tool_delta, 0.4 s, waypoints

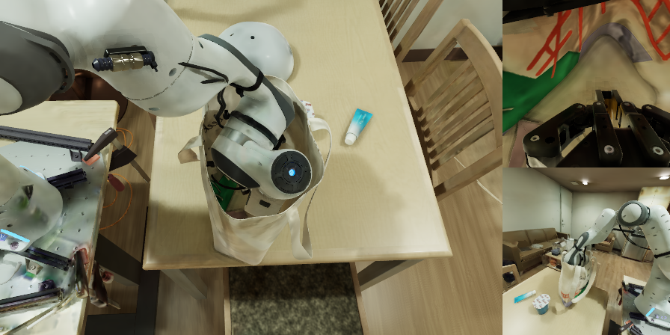R 25 833 382, -11 92 38, 91 -5 40, 15. Camera 876, 0 89 45, 100 0 0

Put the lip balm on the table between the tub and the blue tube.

R533483411511504491485
